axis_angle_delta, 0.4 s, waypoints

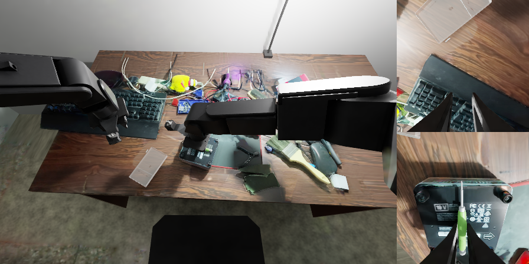R 476 37 52, 0 1 -100, 95 -30 0, 12. L 509 285 125, 6 -2 -100, -42 91 -4, 25. Base. Camera 218 27 603, 49 2 -87, 1 -100 -1

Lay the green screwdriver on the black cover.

right position: 0.2 -0.2 -0.2; rotation: -0.48 -0.28 -0.83 0.5; gripper: 2.6
left position: 0.0 0.0 0.0; rotation: -0.86 0.47 0.17 0.1; gripper: 2.6
base: 0.0 0.0 0.0
